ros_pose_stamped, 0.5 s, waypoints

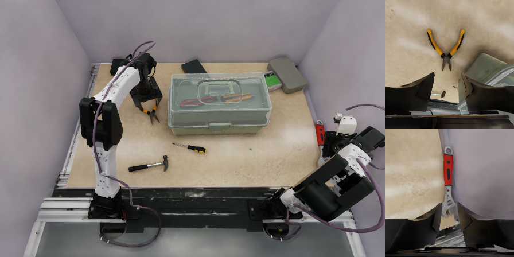R 219 -551 88, 61 -27 -75, -17 -96 21, 40. L 432 205 91, 20 8 -98, 42 -91 2, 71. Camera -109 12 864, 48 0 -88, 0 -100 0
right_pose: {position: {x: 0.2188, y: -0.5513, z: 0.0883}, orientation: {x: 0.934, y: -0.046, z: 0.331, w: 0.129}}
right_gripper: {position: 0.0401}
left_pose: {position: {x: 0.4324, y: 0.2046, z: 0.0907}, orientation: {x: -0.970, y: -0.216, z: -0.108, w: 0.015}}
left_gripper: {position: 0.0712}

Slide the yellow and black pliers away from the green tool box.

right_pose: {position: {x: 0.2369, y: -0.5632, z: 0.0434}, orientation: {x: 0.934, y: -0.048, z: 0.329, w: 0.130}}
right_gripper: {position: 0.0381}
left_pose: {position: {x: 0.4347, y: 0.2063, z: 0.0395}, orientation: {x: -0.971, y: -0.212, z: -0.106, w: 0.016}}
left_gripper: {position: 0.0717}
